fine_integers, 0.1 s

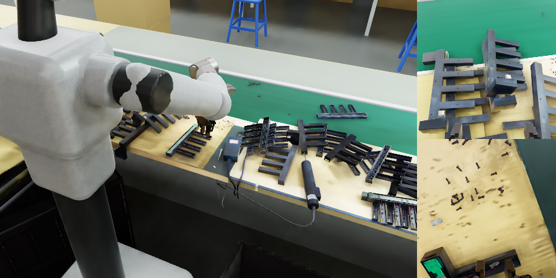R 519 -123 24, 0 0 -100, -42 -91 0, 22. L 465 237 194, 81 -11 -58, -14 -99 -1, 70. Camera -500 -600 836, 73 33 -60, 41 -91 0
51941,-12278,2383,30642,-6817,-49,2170,46467,23703,19400,27371,-1993,14148,7020

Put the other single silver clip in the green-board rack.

51872,-12340,4190,30631,-6750,-59,2186,46467,23703,19400,27371,-1993,14148,7020
